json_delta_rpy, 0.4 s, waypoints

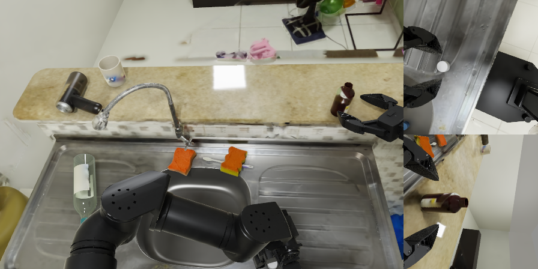R 733 -271 368, 74 62 -26, 64 -77 0, 92. L 340 -65 141, 0 1 -100, -34 94 1, 53. Camera 97 10 1067, 59 15 -80, 10 -99 -11

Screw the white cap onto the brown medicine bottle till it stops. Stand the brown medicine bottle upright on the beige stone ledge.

{"right": {"position": {"x": 19.9, "y": 15.3, "z": -5.6}, "rotation": {"roll": 0.0, "pitch": -0.2, "yaw": 0.0}}, "left": {"position": {"x": 0.0, "y": -0.8, "z": -19.9}, "rotation": {"roll": -0.2, "pitch": 0.0, "yaw": 0.0}, "grip": 0.56}}
